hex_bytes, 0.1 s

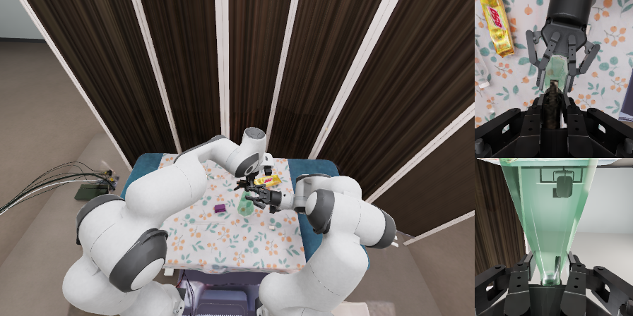R 80 863 494, -98 -15 11, -11 -1 -99, 37. L 73 779 494, 1 100 1, 9 1 -100, 21. Camera 1077, 2 77 64, 100 -3 0

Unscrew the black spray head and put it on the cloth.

800800800800800800FEA8018027F38017FF582FFA
